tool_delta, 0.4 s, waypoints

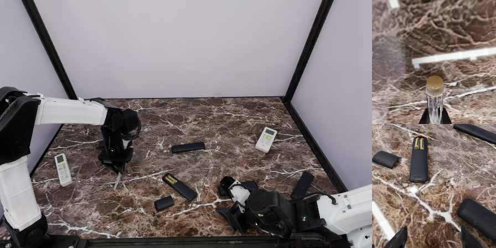R 116 608 299, -59 58 56, 68 0 73, 57. L -240 626 429, -2 99 -16, 99 0 -12, 13. Camera 663, 0 68 74, 100 1 0

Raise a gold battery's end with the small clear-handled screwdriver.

R500500500501501500501 L488494520500492499487
